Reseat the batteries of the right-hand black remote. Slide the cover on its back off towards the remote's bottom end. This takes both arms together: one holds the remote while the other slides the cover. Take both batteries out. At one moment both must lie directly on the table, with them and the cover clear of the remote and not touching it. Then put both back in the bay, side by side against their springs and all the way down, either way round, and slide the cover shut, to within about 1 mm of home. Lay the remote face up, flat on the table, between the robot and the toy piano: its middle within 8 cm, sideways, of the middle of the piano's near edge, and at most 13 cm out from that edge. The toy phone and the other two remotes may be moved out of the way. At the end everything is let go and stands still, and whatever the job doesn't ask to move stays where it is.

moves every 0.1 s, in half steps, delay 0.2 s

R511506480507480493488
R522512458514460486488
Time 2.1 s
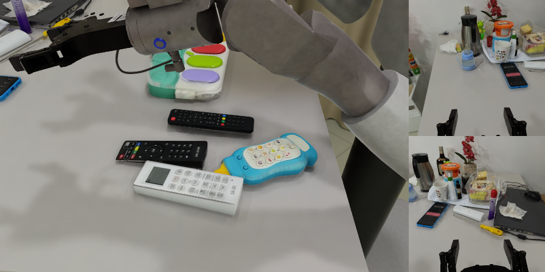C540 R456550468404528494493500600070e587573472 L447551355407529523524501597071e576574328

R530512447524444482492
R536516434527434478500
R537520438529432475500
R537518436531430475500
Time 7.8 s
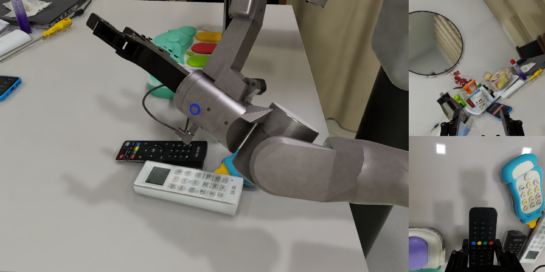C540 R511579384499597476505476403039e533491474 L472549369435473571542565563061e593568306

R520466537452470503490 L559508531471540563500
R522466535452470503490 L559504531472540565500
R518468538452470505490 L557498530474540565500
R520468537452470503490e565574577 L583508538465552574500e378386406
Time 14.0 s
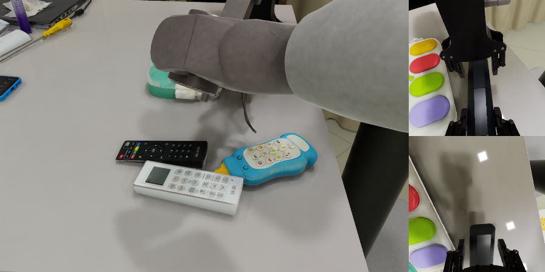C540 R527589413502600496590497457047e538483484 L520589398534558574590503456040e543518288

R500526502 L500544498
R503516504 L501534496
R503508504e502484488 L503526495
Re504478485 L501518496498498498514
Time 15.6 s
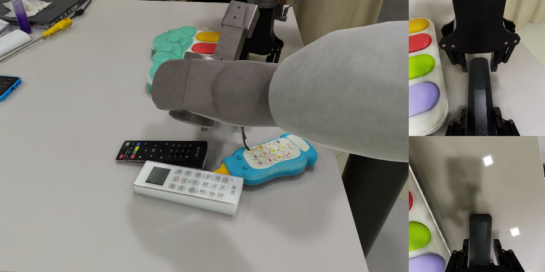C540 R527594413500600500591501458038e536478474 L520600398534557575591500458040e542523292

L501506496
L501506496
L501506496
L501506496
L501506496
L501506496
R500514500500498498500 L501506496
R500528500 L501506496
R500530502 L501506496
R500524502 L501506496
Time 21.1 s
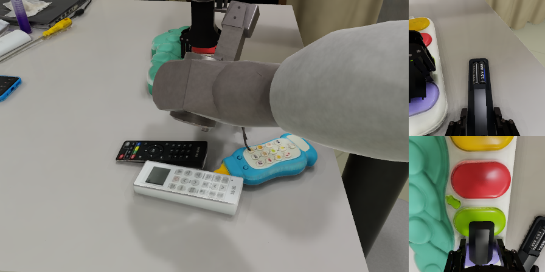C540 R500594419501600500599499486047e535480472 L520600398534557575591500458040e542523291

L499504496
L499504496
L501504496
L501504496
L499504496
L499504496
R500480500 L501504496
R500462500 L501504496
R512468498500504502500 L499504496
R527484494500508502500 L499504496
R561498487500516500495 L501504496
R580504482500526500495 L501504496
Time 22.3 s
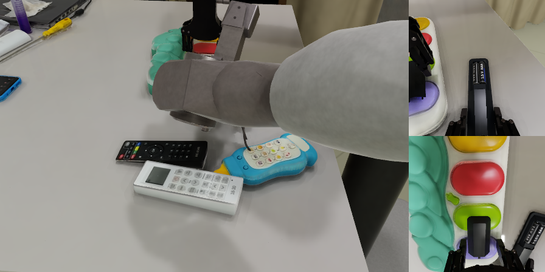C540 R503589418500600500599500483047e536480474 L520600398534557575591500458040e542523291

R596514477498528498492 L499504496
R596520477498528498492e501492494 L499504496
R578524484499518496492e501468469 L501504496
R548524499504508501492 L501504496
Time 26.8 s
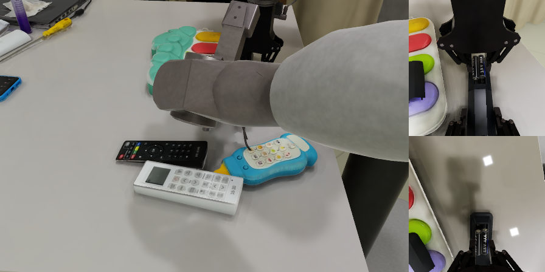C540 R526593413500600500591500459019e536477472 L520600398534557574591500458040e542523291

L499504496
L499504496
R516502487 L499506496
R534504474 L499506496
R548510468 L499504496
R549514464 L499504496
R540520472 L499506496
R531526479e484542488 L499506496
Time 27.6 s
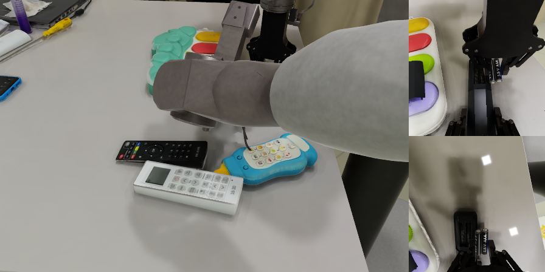C540 R534595407499600500591501458019e535478468 L520600398534557574591500458040e542523291

R517526489e484548504 L499504496
R515522492 L499504496
R504512497 L499506496
R500504498 L499506496
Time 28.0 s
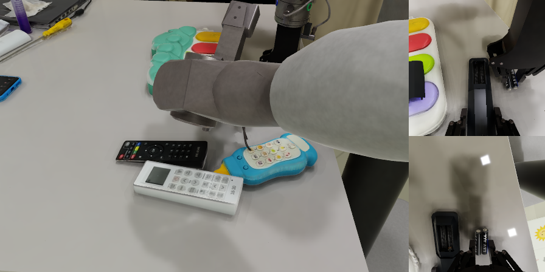C540 R538600405500600501591501459019e533482465 L520600398534557574591500458040e542523291

R498502500500500500516 L499504496
R498502500500500500516 L499504496
R500500500500500500513 L499504496
L499504496
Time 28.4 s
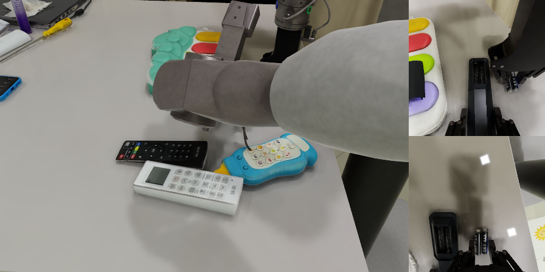C540 R538600404499600500591501459031e532484465 L520600398534557574591500458040e542523291

L499504496
L499504496
L499504496
R500506500 L499504496
R500512500 L499504496
R500510500e495524509 L499504496
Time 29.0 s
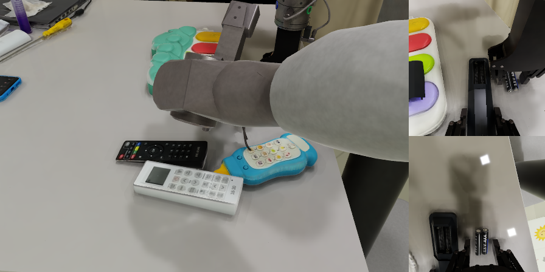C540 R538600404500600500591500459033e532484466 L520600398534557574591500458040e542523291

R500504500e495520509 L499504496
R500504500 L499504496
L499504496
L499504496
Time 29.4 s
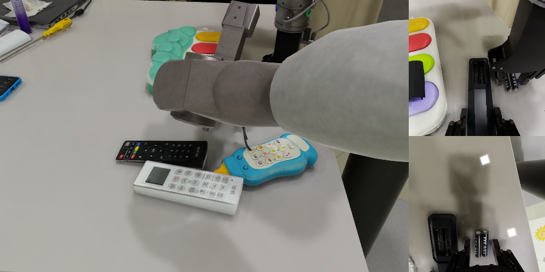C540 R538601404500600500591500459033e532487467 L520600398534557574591500458040e542523291

L499504496
L499504496
L499504496
R500498502500496500500 L499504496
R503492504500490500500 L499504496
R503494504500492500467 L499504496
R500496498500498500467 L499504496
R500498498500500500479 L499504496
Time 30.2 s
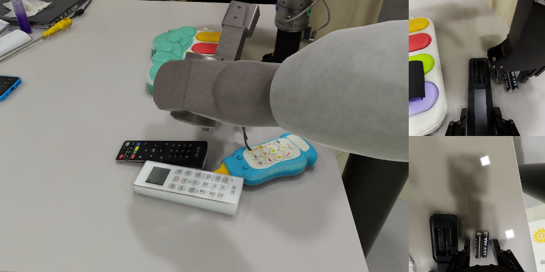C540 R539601405500600501593500463022e532487467 L520600398534557574591500458040e542523291

R498498498500500500481 L499504496
R498498498498500500481 L499504496
R498498498498500500481 L499504496
R500498498 L499504496
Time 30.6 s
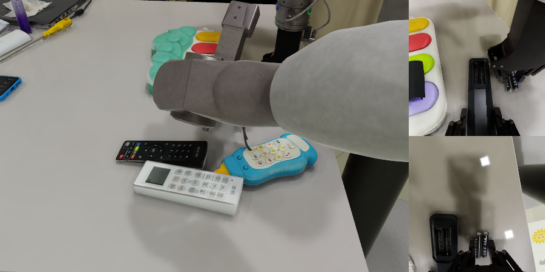C540 R538600405500600501593500463020e532487467 L520600398534557574591500458040e542523291

L499504496
L499504496
L499504496
L499504496
L499504496
L499504496
L499504496
R494486503 L499504496
R491472505498500502490 L499504496
R468470517489502506490 L499504496
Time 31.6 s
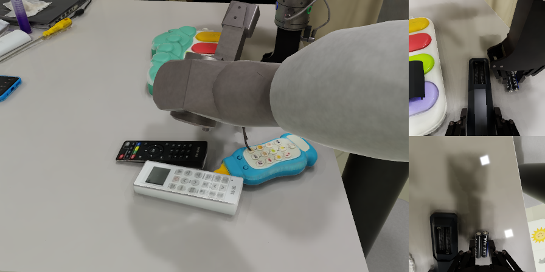C540 R538599405500600500593500463020e533486470 L520600398534557574591500458040e542523291

R452474528479504509490 L499504496
R445484535475508510490 L499504496
R448492532475508510490 L499504496
R471500523486506504490e522508551 L499504496
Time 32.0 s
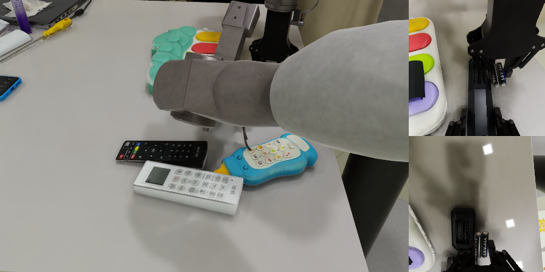C540 R529594408493599487592501462020e536485481 L520600398534557574591500458040e542523291

R496504513 L499504496
R501502504 L499504496
L499504496
L499504496
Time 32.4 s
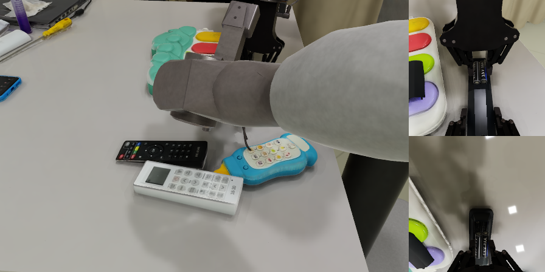C540 R526594411491598481591500459020e540486490 L520600398534557574591500458040e542523291

L499504496
L499504496
L499504496
L499504496
R500510502 L499504496
R501520504 L499504496
R505520505 L499504496
R505514503 L499504496
R505508505 L499504496
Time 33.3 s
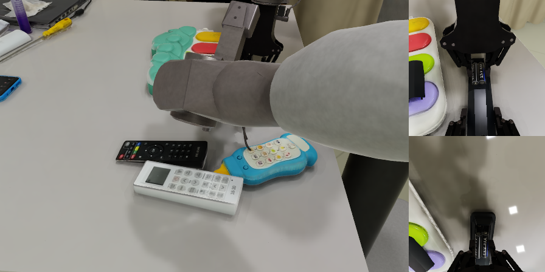C540 R526596412491598481591500459019e540487490 L520600398534557574591500458040e542523291

R506504511 L499504496
R506502513 L499504496
R506502513e509512519 L499504496
R505504509508502497490e495506495 L499504496
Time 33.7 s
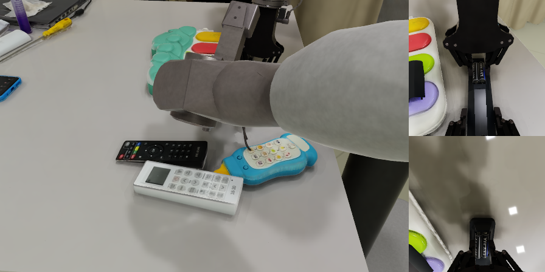C540 R526597413491598481591500459019e539488491 L520600398534557574591500458040e542523291

R505508505515502492490 L499504496
R505510505521498491490 L499504496
R505508505523498490490 L497504496
R503508504521500491490 L497504496
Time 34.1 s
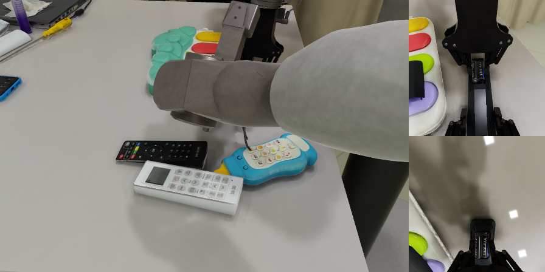C540 R527598414494599488591500458019e538488487 L520600398535557574591500458040e542523291

R502510502519500491490 L497504496
R502508502511498494490e489482457 L497504496
R502506502e496484476 L497504496
R500504502 L497504496
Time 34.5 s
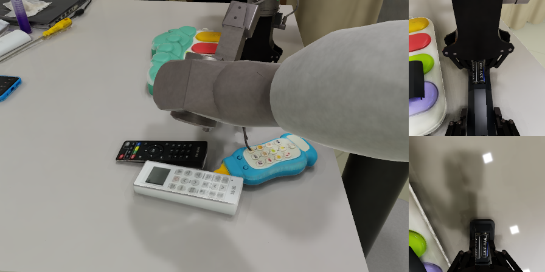C540 R527598414500600499591500458019e535486479 L520600398535557574591500458040e542523291

R502504502 L497504496
R502504502 L497504496
R502504502 L497504496
R502504502 L497504496
R502504502 L497504496
R500502502500500500514 L497504496
R500500500 L497504496
R497494496 L497504496
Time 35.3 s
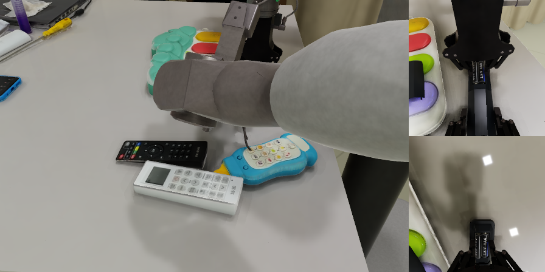C540 R527598414500600500591500459020e534484476 L520600398535557574591500458040e542523291

R497488492502500502494e501478480 L497504496
R497490492502500502476e501478482 L497504496
R498496498500500500478 L497504496
R500500500500500500490 L497504496
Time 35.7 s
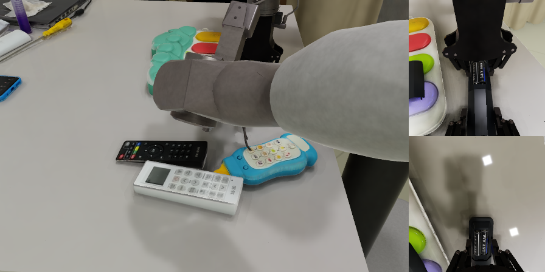C540 R527597413499600500591501459018e535483475 L520600398535557574591500458040e542523291

L497504496
L497504496
L497504496
L497504496
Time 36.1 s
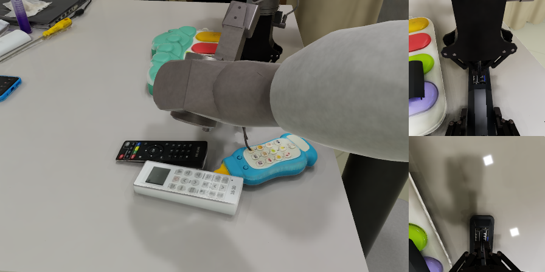C540 R526597413500600500591500459005e535482474 L520600398535557574591500458040e542523291

R500506500 L497504496
R500510500 L497504496
R500512500 L497504496
R500510500 L497504496
R500508502 L497504496
R500506502 L497504496
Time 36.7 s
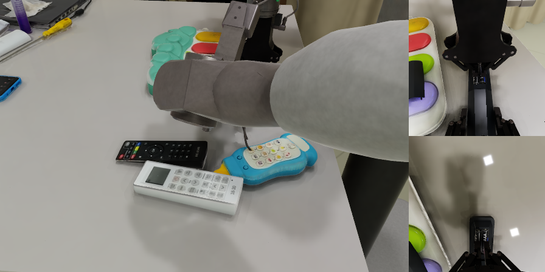C540 R526598413499600500591501459005e534482474 L520600398535557574591500458040e542523291

R500506502 L497504496
R500506502 L497504496
R500506502 L497504496
R500506502 L497504496
R500506502 L497504496
R500506502 L497504496
R496490503 L497504496
R490476504 L497504496
R473458506500494500540 L497504496
R457450507500488500540 L497504496
R433458512498482502530e512468502 L497504496
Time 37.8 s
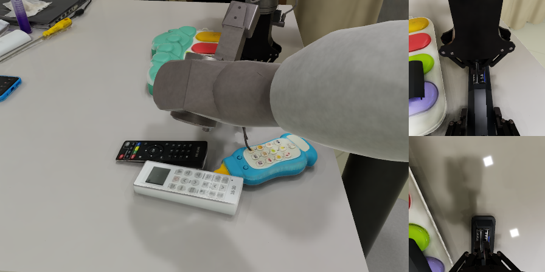C540 R525594414501600501592500461016e535480475 L520600398535557574591500458040e542523291

R424468516498476502510e511464490 L497504496
R415480525502476502500 L497504496
R417492523500478500500 L497504496
R430502519500484502500 L497504496
